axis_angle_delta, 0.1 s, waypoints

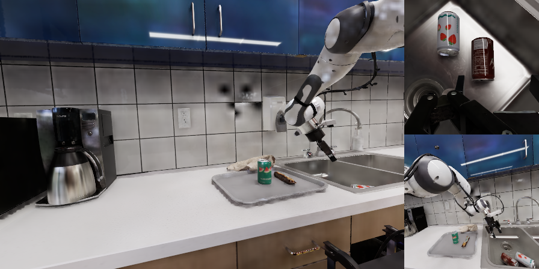R 559 -373 76, -37 -38 -85, -72 69 0, 79. Camera -58 426 282, 97 -23 -7, -23 -97 -4

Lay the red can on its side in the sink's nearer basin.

position: 0.3 -0.2 0.1; rotation: 0.12 -0.92 -0.38 0.3; gripper: 7.9
